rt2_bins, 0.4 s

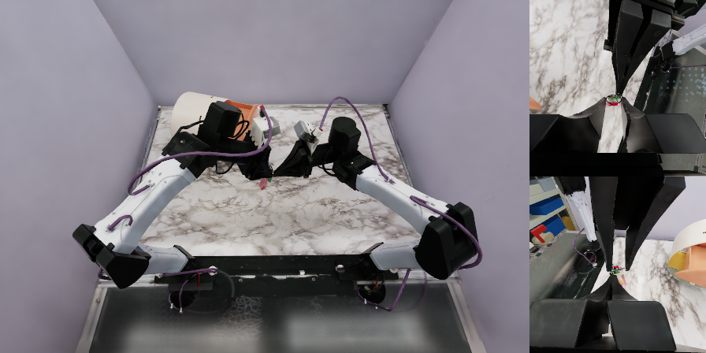R 221 3 290, -22 97 -3, 97 22 -7, 0. L 226 31 301, 19 -81 -55, -90 -37 24, 30. Camera -113 44 852, 49 -1 -87, -1 -100 0

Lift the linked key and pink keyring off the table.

0 128 128 127 129 129 128 255 128 128 128 127 128 127 211
